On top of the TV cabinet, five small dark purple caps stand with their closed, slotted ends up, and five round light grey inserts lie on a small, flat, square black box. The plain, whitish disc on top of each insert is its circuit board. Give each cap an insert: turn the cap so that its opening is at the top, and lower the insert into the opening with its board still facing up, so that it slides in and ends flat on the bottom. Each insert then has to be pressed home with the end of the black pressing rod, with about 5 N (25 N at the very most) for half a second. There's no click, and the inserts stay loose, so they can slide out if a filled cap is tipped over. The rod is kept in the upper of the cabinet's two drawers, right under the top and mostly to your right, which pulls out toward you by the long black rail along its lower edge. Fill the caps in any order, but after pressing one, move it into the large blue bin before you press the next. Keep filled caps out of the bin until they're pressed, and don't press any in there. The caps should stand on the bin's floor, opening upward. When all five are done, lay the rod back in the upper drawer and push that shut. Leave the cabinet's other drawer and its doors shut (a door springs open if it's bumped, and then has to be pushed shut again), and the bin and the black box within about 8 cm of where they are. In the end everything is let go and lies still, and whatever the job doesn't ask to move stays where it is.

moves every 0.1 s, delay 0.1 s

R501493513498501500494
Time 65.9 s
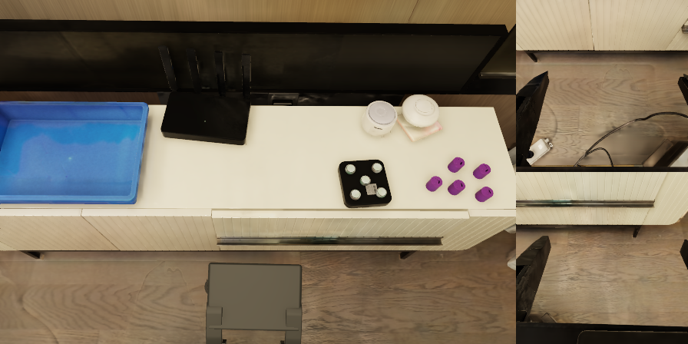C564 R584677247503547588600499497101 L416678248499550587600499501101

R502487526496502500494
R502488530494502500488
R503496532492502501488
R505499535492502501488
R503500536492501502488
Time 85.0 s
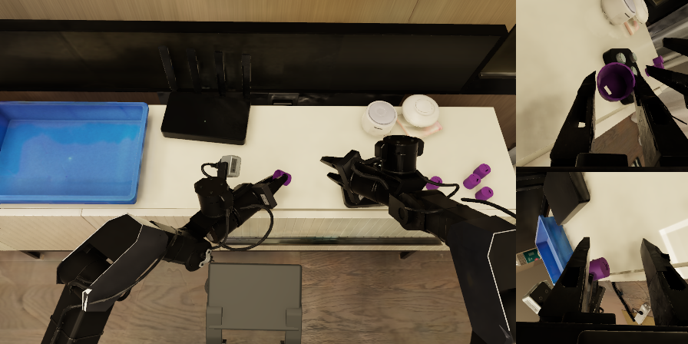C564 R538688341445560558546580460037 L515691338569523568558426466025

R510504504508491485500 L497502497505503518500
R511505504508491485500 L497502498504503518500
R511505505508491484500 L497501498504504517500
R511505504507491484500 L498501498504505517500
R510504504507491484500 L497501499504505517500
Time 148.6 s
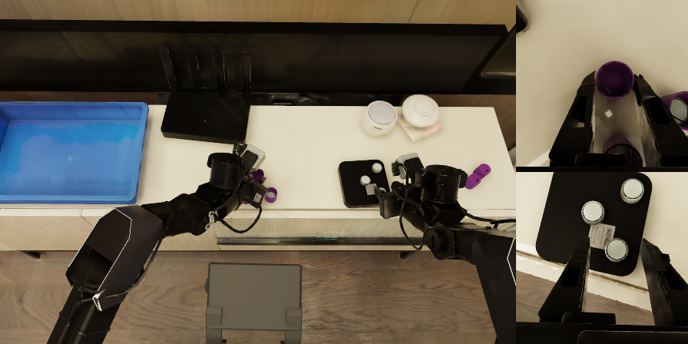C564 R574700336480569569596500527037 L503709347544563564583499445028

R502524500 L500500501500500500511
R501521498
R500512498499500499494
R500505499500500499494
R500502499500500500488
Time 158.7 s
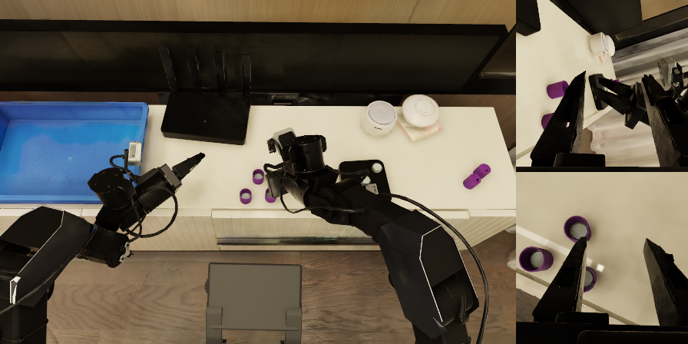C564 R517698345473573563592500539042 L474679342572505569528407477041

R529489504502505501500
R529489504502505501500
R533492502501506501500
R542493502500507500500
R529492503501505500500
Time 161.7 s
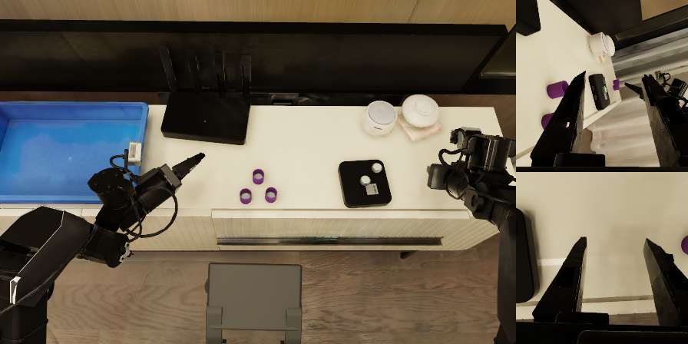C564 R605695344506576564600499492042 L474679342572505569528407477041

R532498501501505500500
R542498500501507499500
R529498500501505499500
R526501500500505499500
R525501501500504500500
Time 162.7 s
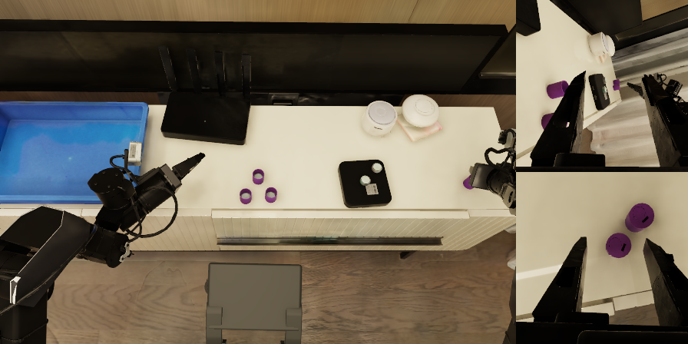C564 R628696344514576563598499479042 L474679342572505569528407477041

R503508502
R502507501
R502507500500501500500
R502507501
R502506502
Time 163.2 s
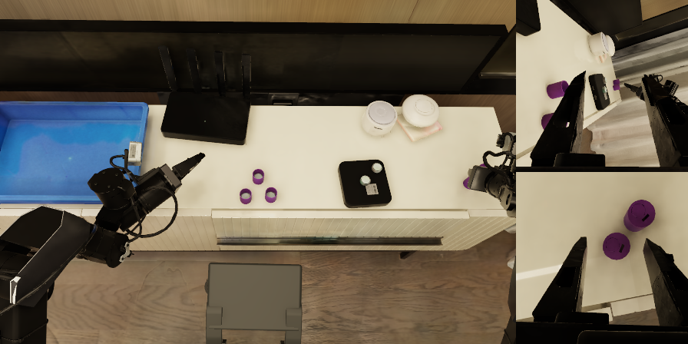C564 R629700344514576563598499479042 L474679342572505569528407477041

R502504502
hold
hold
R500498501
R500497501
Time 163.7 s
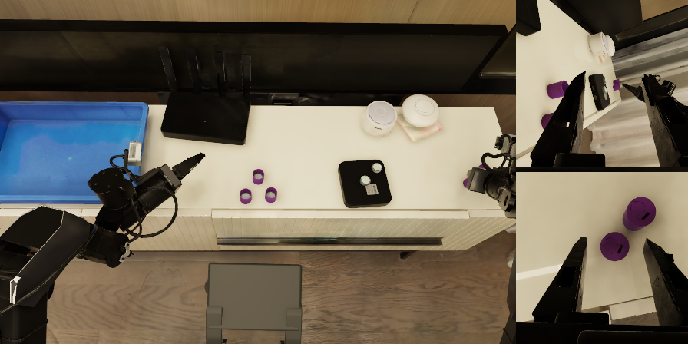C564 R630702344514576563598499478042 L474679342572505569528407477041

R500498501
R500498501
R500498501
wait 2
R500506500
R500511501
R500513500
R500515499
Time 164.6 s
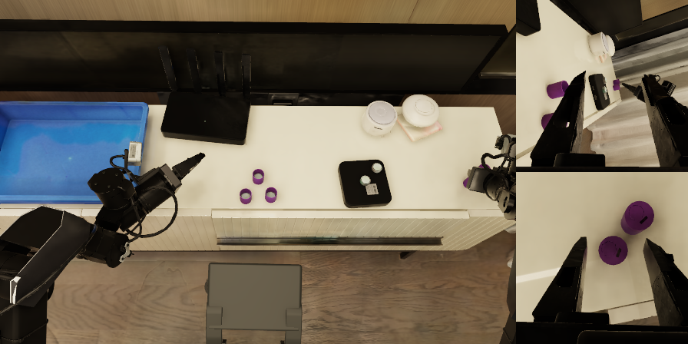C564 R630703345515575564598499478042 L474679342572505569528407477041

R499514499
R499510499
R499509499
R499509500
R499510499
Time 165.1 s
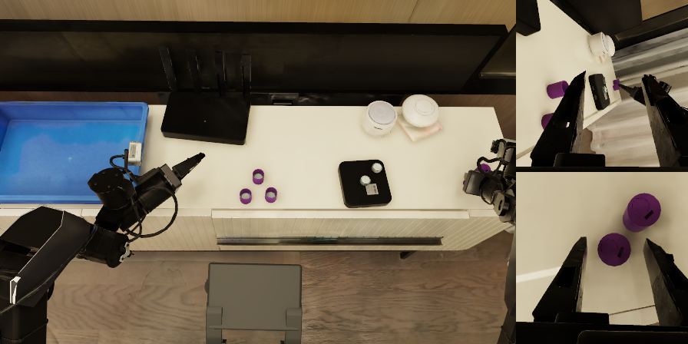C564 R630707345515575564598499478042 L474679342572505569528407477041

R499508499500500500494
R499506499500500500494
R499503499499500500488
R499502499499500500488
R499502500500500500488
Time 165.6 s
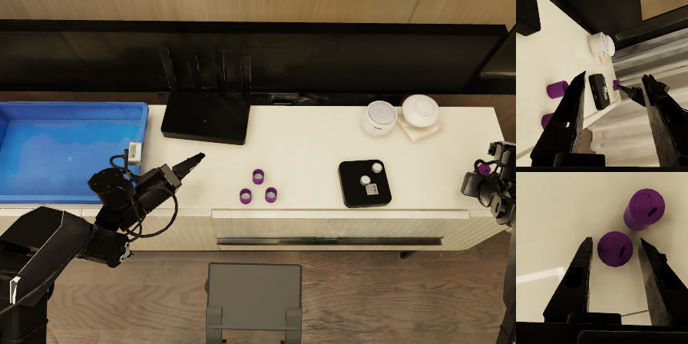C564 R630709345515575564598499478030 L474679342572505569528407477041

R499502499500500500488
R499501500500500500488
R500501500499500501494
R500501500499500501494
R500502499499500500494
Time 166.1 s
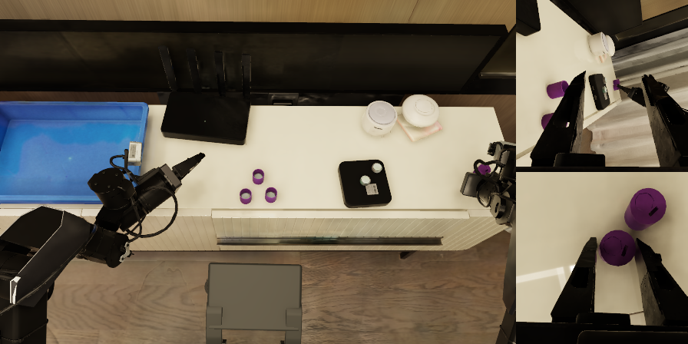C564 R630709345515575564598499478027 L474679342572505569528407477041

R500502499500500500504
hold
hold
R499486500501502506500
R498471500502504512500
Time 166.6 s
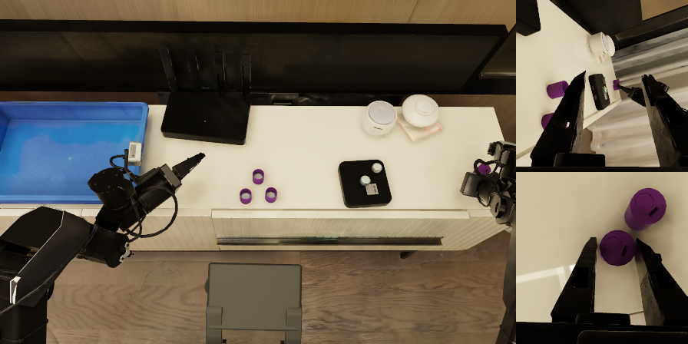C564 R630709345514576564597501477027 L474679342572505569528407477041

R499467500502504511500
R491464503504505510500
R479468502504505514500
R467477500503504516500
R462483500503504514500
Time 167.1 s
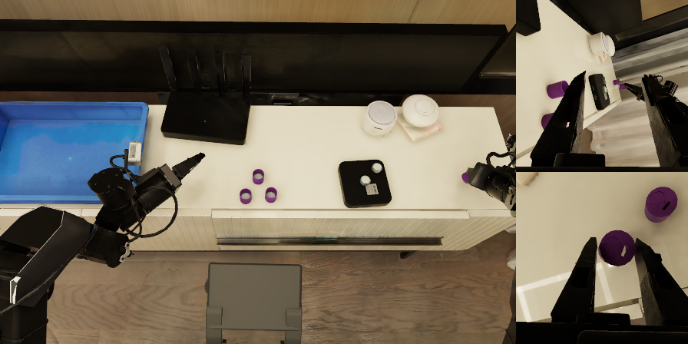C564 R624699344501577564592525469027 L474679342572505569528407477041

R468489499502503510500
R467489500502502511500
R464488500502503513500
R469489500502502510500
R467489500501502511500
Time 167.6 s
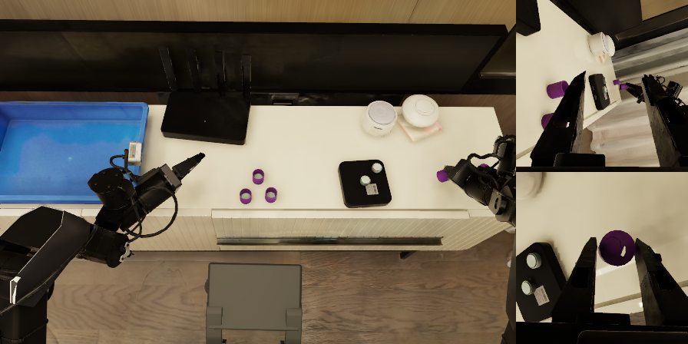C564 R608697343489575565581545462027 L474679342572505569528407477041

R464489500501504513500
R469490500501502511500
R467490499501502511500
R464489499500503513500
R468490499500502510500
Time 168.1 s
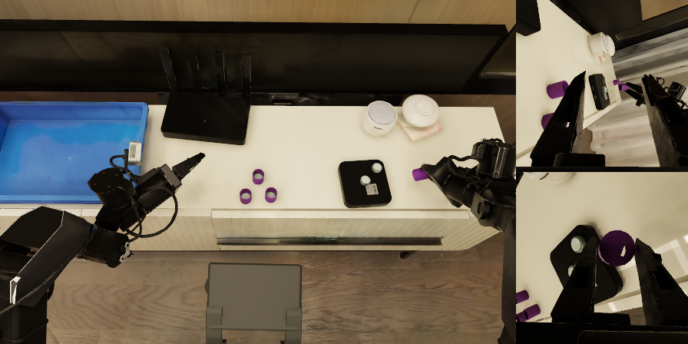C564 R593695342478573565567560455027 L474679342572505569528407477041

R468489500500502511500
R464489500499503513500
R469491499500502511500
R468491499500501511500
R464491498498503513500
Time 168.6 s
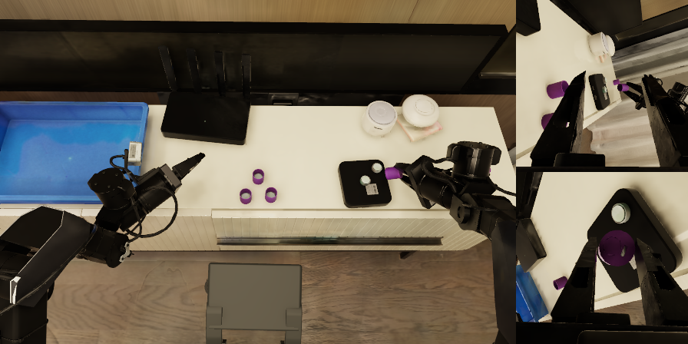C564 R578693342467569564550570450027 L474679342572505569528407477041

R469491499499502511500
R467491499499501511500
R465490499497502513500
R469491498498501511500
R472491499499501510500 L514503500499501496500
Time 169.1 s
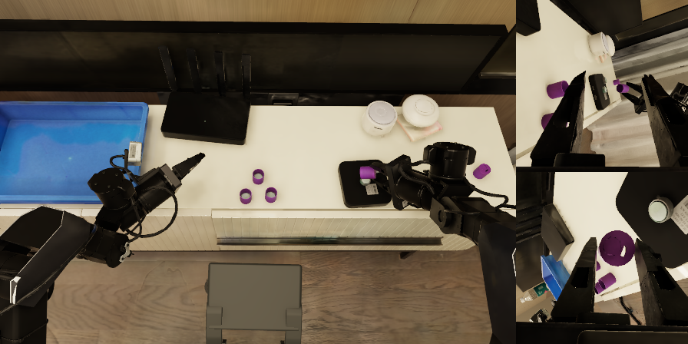C564 R562691341456565562531576443027 L474679342572505569528407477041

R472492499498502510500 L529506500498501492500
R468492498497501511500 L540510499497502490500
R478494499499500507500 L529508498498502494500
R479494499498501507500 L527506499499502494500
R475494499497502510500 L531503501498501492500
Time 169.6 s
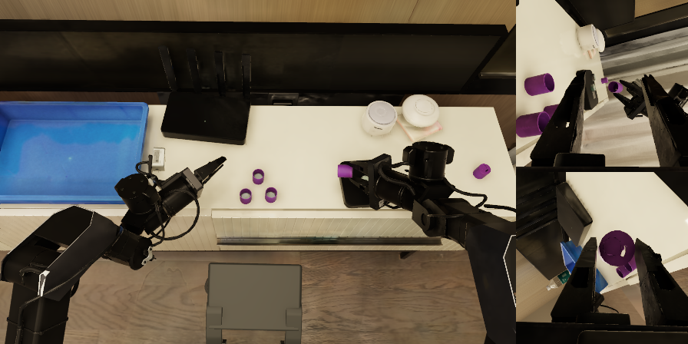C564 R550688340448560560517577438027 L485682342574499568517403481041

R469493499497501511500 L540507500497502490500
R479496499498500507500 L529507498498502494500
R478496498497500507500 L528505498499502494500
R475495499496501509500 L529503500499502493500
R473494499497501509500 L533503499499502492500
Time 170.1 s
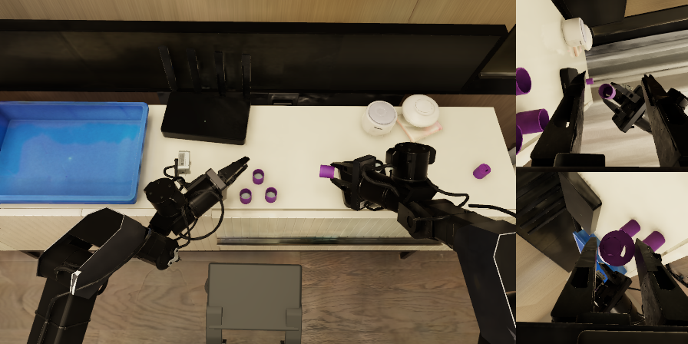C564 R539687339441557557503573432027 L499684342574493567505401484041

R479495500498501507500 L526506498498502495500
R482495500498500506500 L519503498499501497500
R484495501498500506500 L514499499
R485495501499501505500 L513499498
R487496501499500504500 L511500497
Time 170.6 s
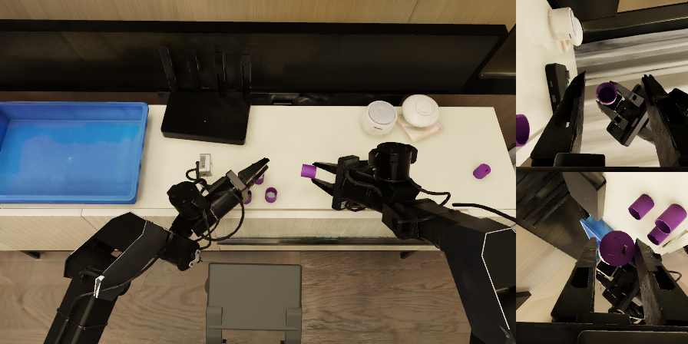C564 R530686338435553555494568427027 L508685342575489566498401485041

R490496500499500504500 L509501497
R492496501499500503500 L508500498
R492496500499500503500 L508500498
R491495501500500503500 L508501498
R492496501500500503500 L508501498
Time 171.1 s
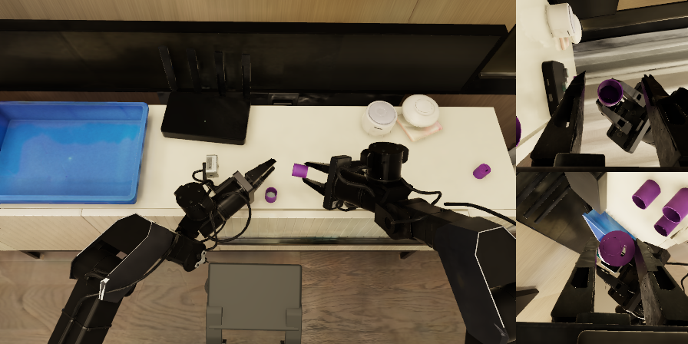C564 R526686338433551554490566425027 L511685342575489566497401486041

R495496501 L506501498
R498496501 L504500498
R499496502 L502500499
R499496502 L502500499
R499496501
R500496501
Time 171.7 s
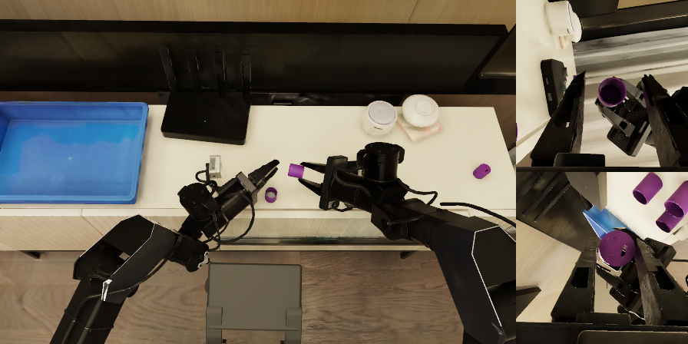C564 R524686338432550553489565425027 L513686341575489565497401486041

R500497501
R500498501
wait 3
L507499498
L513499497
L514499496
L512500497
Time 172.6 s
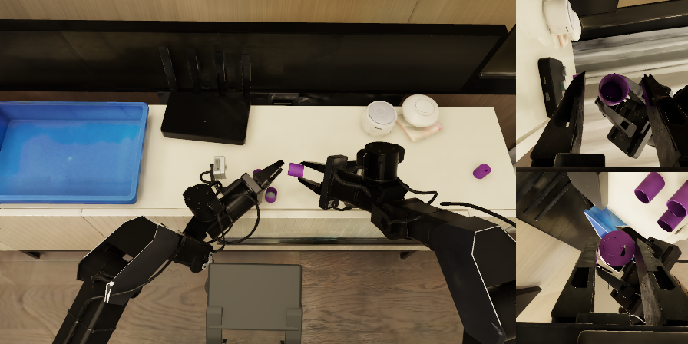C564 R524685338431549553489565425027 L516685340575489565497401486041

L509500499
L508500498
L507500498
L507500499
L507500499
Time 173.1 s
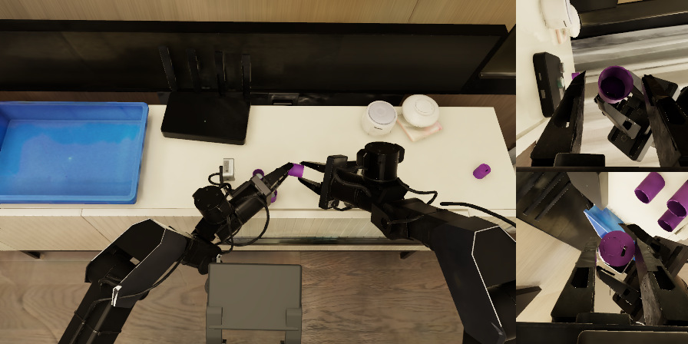C564 R524685338431549553489565425027 L520686340575489565497401486041

L507500499
L504500499500501499494
L501500499500501499494
L499500500500500500488
L499500501500500500488
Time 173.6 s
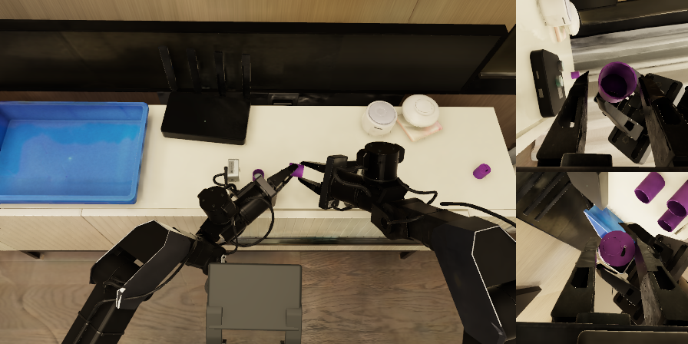C564 R524685338431549553489565425027 L522686339575489565497401486034

L499499501500500500488
L499500501500500500488
L499500501500500500488
L499500500500500500494
L500499500500500500494
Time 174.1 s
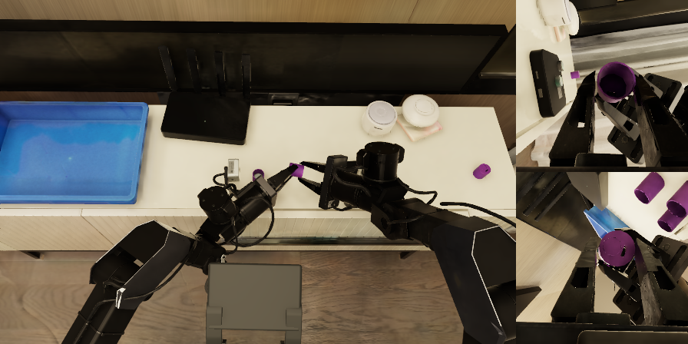C564 R524685338432550553489565425027 L522686339575489565497401486026

L500499500500500500494
L500500500500500500504
L500500500
hold
R500500500500500500518
R500500500500500500518
R500500500500500500512
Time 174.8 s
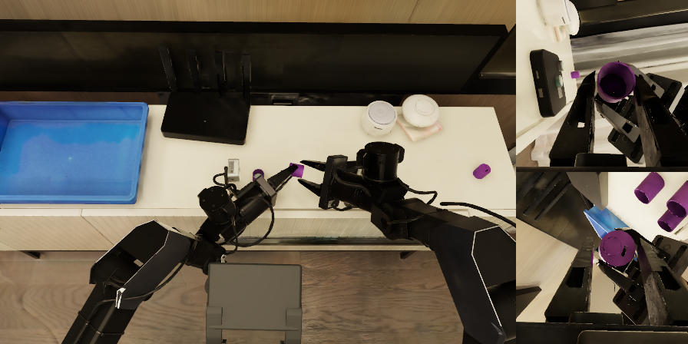C564 R524685338432550553489565425037 L522686339575489565497401486026

hold
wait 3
R510500498 L492500501
R520500497501500499500 L485501502501499501500
R525501500506500493494 L480502503503497507500
R522501501509498488494 L480504501504496513500
